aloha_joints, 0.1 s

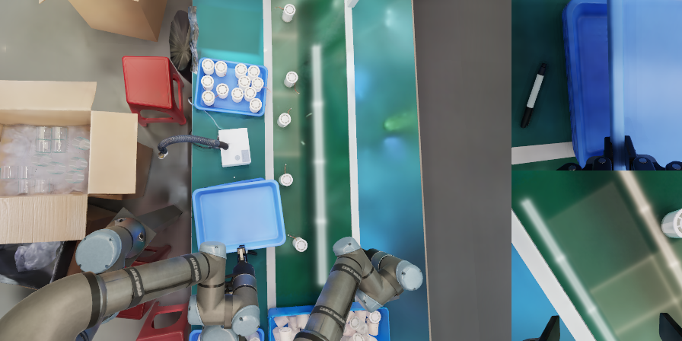R joints -108 -116 -107 -48 90 153, 506 -529 216, 0 0 -100, -17 99 0, 87. L joints -144 -101 -128 -41 114 168, 236 -143 248, 34 24 -91, 61 68 40, 13. Camera 377 51 1242, 12 -5 -99, 62 -78 12
[-2.519, -1.754, -2.229, -0.724, 1.992, 2.940, 0.15, -1.880, -2.022, -1.861, -0.829, 1.574, 2.662, 1.00]

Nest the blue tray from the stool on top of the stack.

[-2.493, -1.976, -2.236, -0.565, 1.977, 2.941, 0.00, -1.880, -2.022, -1.861, -0.829, 1.574, 2.662, 1.00]
